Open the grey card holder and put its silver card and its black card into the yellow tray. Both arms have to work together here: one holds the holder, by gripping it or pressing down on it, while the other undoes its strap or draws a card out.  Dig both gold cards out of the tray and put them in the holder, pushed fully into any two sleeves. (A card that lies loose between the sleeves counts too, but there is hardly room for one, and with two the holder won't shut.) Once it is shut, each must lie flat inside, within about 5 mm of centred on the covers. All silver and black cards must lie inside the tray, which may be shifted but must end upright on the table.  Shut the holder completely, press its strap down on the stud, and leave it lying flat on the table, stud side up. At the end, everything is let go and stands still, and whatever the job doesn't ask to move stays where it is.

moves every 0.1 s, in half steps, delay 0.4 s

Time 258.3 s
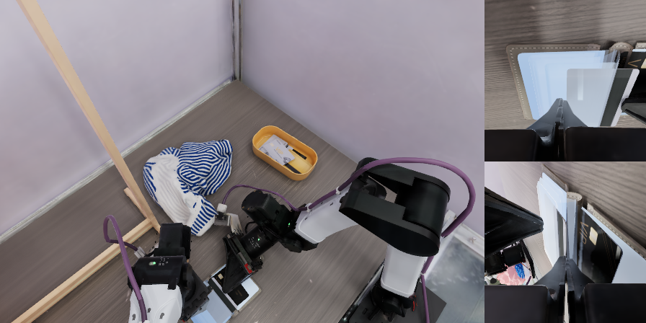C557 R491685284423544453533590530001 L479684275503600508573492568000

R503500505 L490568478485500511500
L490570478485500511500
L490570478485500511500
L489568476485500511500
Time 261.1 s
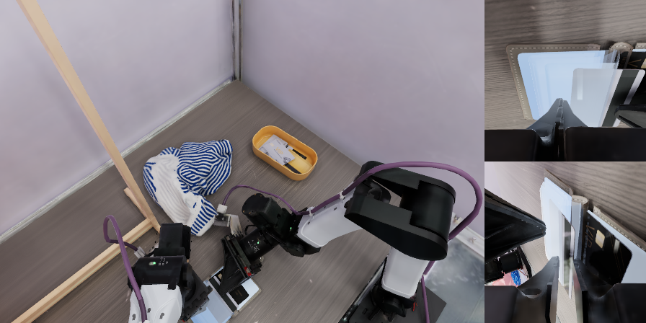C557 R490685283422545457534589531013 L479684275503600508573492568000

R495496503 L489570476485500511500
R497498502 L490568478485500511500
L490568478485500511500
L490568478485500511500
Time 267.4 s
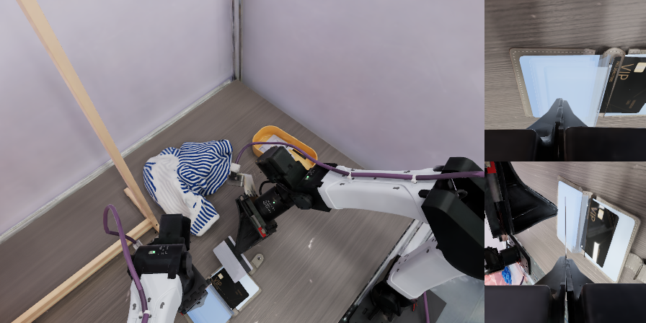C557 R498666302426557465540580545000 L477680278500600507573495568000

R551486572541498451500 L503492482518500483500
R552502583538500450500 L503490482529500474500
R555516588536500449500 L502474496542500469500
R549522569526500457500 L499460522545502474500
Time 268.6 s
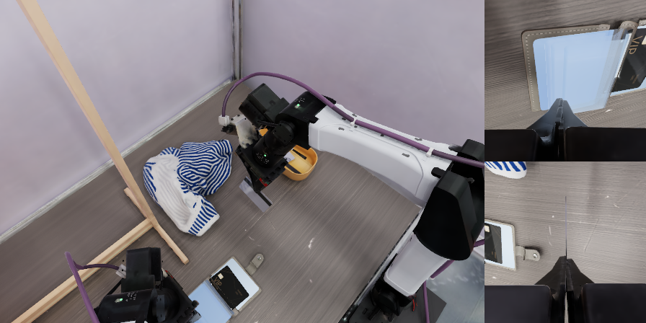C557 R510657335463593508565519574000 L476682271521594525566467567000

R530504573529500470500 L509466516543508475500
R531504581530500469500 L507464517534508483500
R535504588533500465500 L508462521527508491500
R526500582531500470500 L512464516522508494500
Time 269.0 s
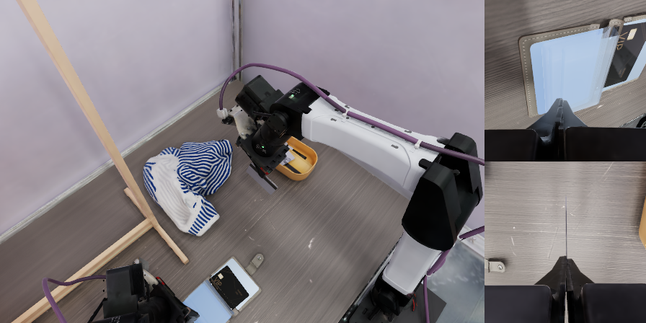C557 R512657344473594519566503575000 L476682271531588537561452563000

R529500590533500469500 L510476510519508496500
R531498593537500467500 L510488506515506498500
R522494586532502472500 L507492505512506497500
R524498594538502469500 L505504504509504499500
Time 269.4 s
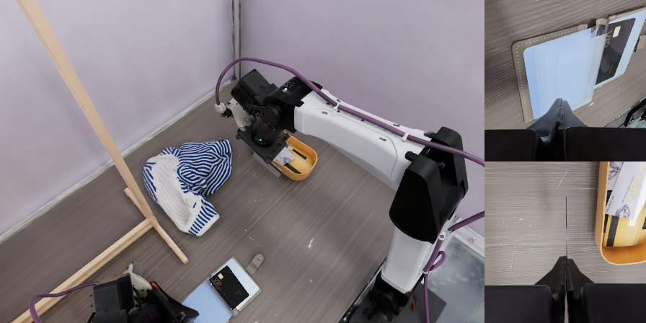C557 R516658355485594532564484575000 L476681272537581545557442558000

R526502598543502466500 L506510503508504498500
R525522592539502471500 L505516501506504499500
R523538579531502478500 L506518499
R520544555521504484500 L505514501
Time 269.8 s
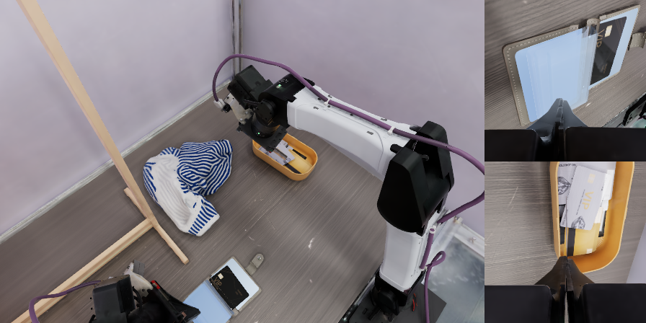C557 R519658367497589546560465572000 L477680273538579549557438555000

R518552536511504487500 L504516500
R511550524508504491500 L506518499
R506550515505502493500 L505520497
R509548511505504493500 L506522494
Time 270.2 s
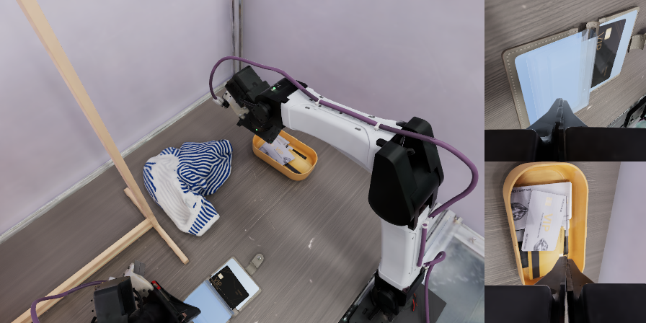C557 R521660376504582557555450567000 L477681273538578550557438553000

R509544511503504494500 L506520494
R509536508503504494500 L506518494
R509534508503504494500 L507518496
R510534506503504494500 L506520494
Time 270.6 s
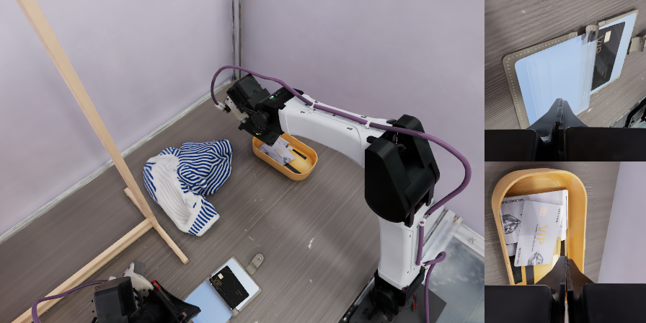C557 R522665379506580560554447566000 L476682274538577551557437553000

R512538505503504494500 L506524494
R512538505500504493500 L506524494
R512532505500504493500 L506520494
R510526506500504493500 L507516496
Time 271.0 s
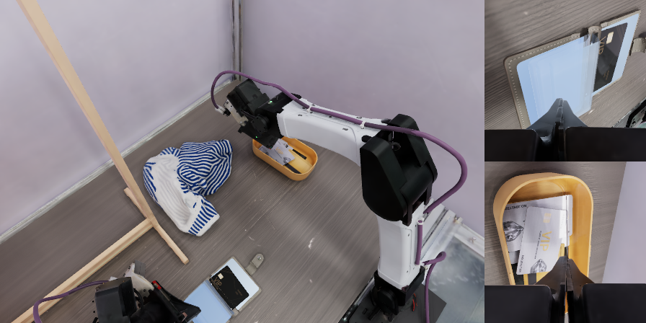C557 R522668380505580560554447565000 L476683274538577551557437552000

R511520503501504495500 L506516494
R511520503501504495500 L506516494
R511520503500504493500 L506516494
R512518500500504493500 L505516493
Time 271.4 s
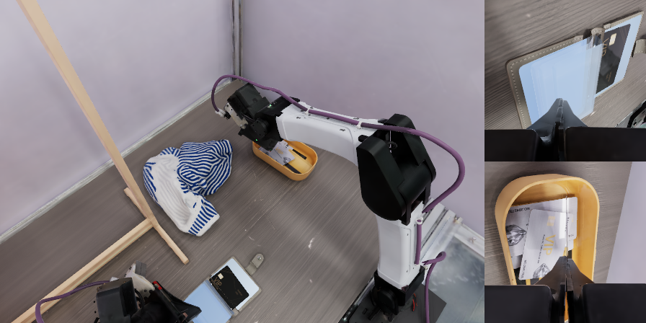C557 R522671380505580560554447565000 L477684274538577551557437552000

R510516501500504493500 L502516492
R509512499501504495500 L501516490
R505506501 L498516489494500501500
L498516489492500502500
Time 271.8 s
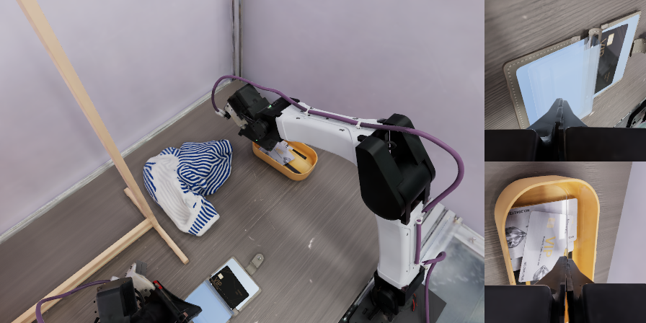C557 R522671380506579561554447565000 L477684274539576552557436551000

L498516489492498502500
L498516489493500504500
L496516489493498504500
L494514490493498504500
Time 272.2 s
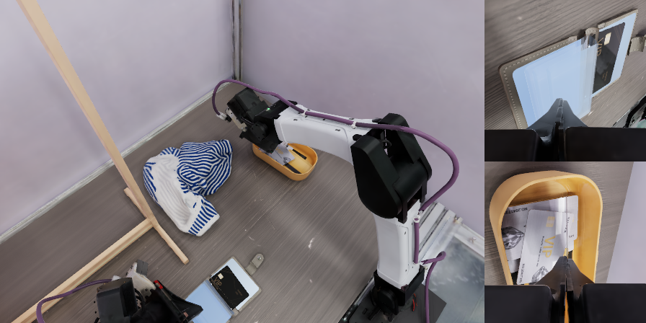C557 R524673380509579561553445564000 L477684275541575552557434550000

R499504498 L494516490493498504500
R499510498 L496516489493498504500
R499510498498500501514 L496514489493498504500
R499508498498500501512 L496516489493498504500
R497504499498500501511 L494516490493498504500
L494516490493498504500
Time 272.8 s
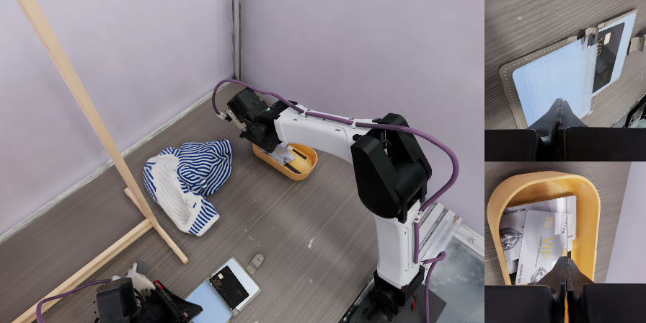C557 R524673380509579561553444564000 L477684275541575552557434550000

L494516490493498504500
L494514490493498504500
L494514490493498504500
L494516490493498504500
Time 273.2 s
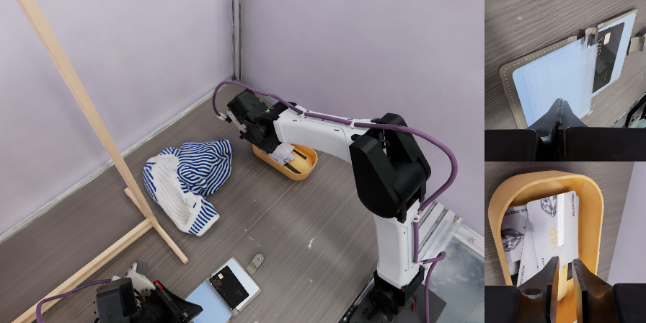C557 R524674380509579561553444564013 L477684275541574553557434549000

L496516489493498504500
L496514489493498504500
L496514489493498504500
L494516490491498505500
L494516490491498505500
L494514490491498505500
R490472490 L494514490493498504500
R482446480 L494514490491498505500
R476416454499510505512 L494516490491498505500
R473392430496520509512 L494516490491498505500
R473410377488542516509 L494514490491498505500
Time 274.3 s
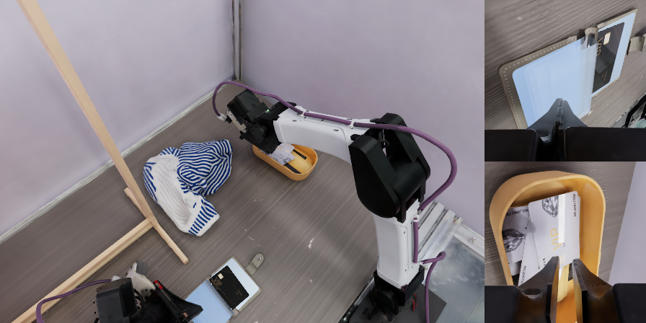C557 R524675380509579560553445564013 L477684275541574553556434549000

R481428335482560522500 L494514490491498505500
R493448308478576526500 L494516490491498505500
R500458297475584528500 L494514490493498504500
R493466301474588531500 L494516490491498505500
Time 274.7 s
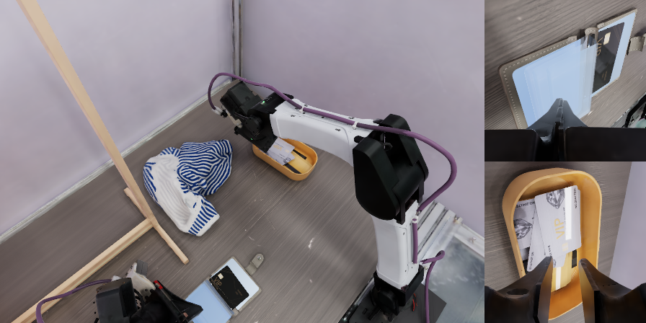C557 R519667376510581558558448563024 L477684275541574553556434549000

R484472304475590533500 L494516490491498505500
R464492313475588533506 L494516490491498505500
R450512317475586533506 L494516490491498505500
R439530323476582530510 L494514490491498505500
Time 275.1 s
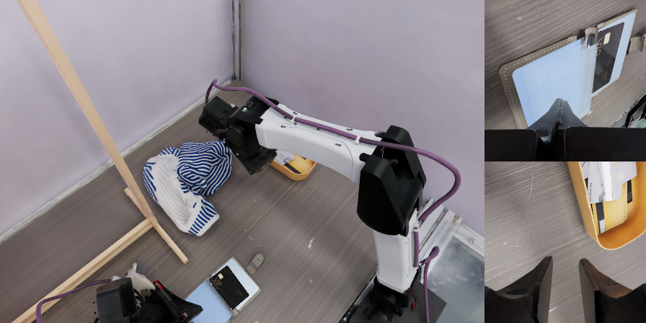C557 R514663351516588545580462547024 L477684275541574553556434549000

R437544326474582527506 L494516490491498505500
R434550337474580527509 L494514490493498504500
R431556348474578527506 L494514490491498505500
R447560392481558520500 L494516490491498505500
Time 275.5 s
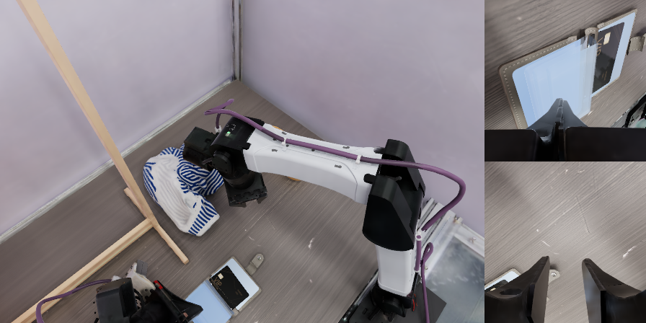C557 R506664325514595529597480516030 L477684275541574553556434549000

R463556431488538511500 L494516490491498505500
R478556466494522506500 L494516490491498505500
R490562483496512500500 L494514490491498505500
R502550487498506497500 L494514490491498505500
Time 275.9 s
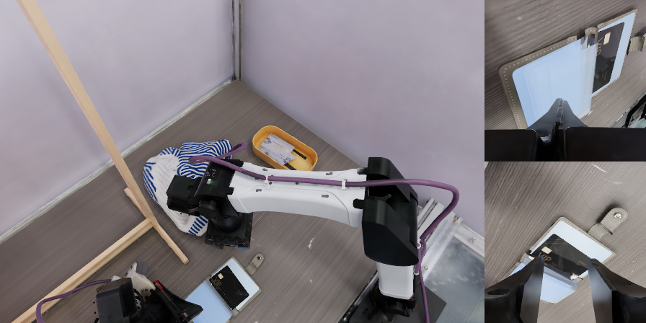C557 R496672302509599513598493484040 L477684275541574553556434549000

R506532490 L494514490491498505500
R508514491 L494514490493498504500
R513506490 L494514490493498504500
R516506488499498494500 L494516490491498505500
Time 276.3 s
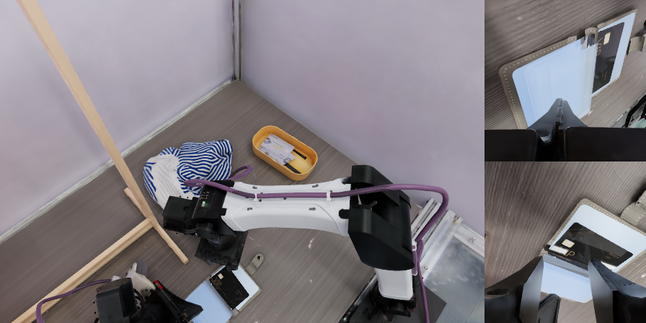C557 R491680296505599509596498472040 L477684275541574553556434549000

R519506489498496492500 L494516490491498505500
R519506489498496492500 L494514490491498505500
R515504489499496494500 L494516490491498505500
R514502492 L494516490491498505500
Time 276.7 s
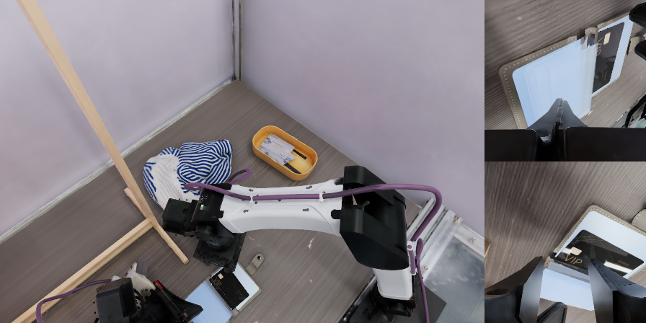C557 R489682296504599509595499470040 L477684275541574553556434549000

R511500496 L494514490491498505500
R506498499 L494514490491498505500
R503498501 L494514490491498505500
L494514490491498505500
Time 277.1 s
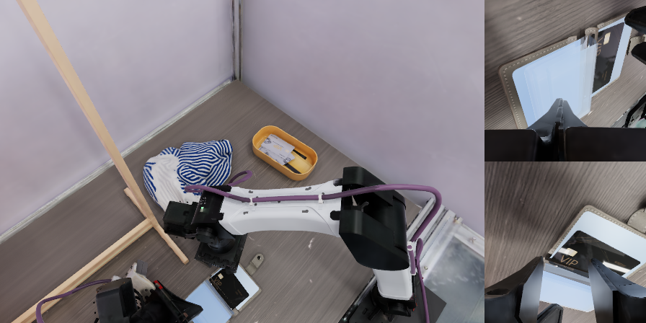C557 R491683295506599509596497471040 L477684275541574553556434549000

L494514490491498505500
L494514490491498505500
L494514490493498504500
R503506501 L494514490493498504500
